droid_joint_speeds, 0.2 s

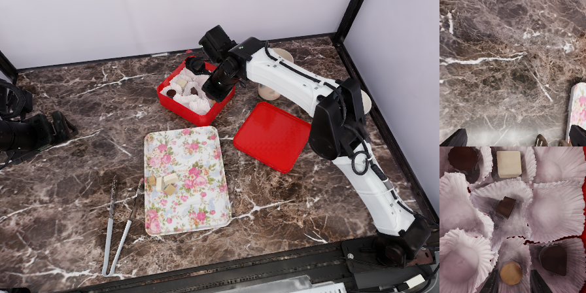R joints 36 150 140 -53 0 -15, 510 -65 57, 38 25 -89, 73 -68 12, 30. L joints -7 86 65 -41 8 -22, 359 331 141, 44 -21 -88, 14 -95 29, 95. Camera -35 4 716, 48 -8 -88, -16 -99 0

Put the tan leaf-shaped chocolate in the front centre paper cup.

[0.00, 0.00, -0.01, 0.00, 0.00, 0.00, 0.60, 0.00, 0.00, 0.00, 0.00, 0.00, 0.00, 0.00]
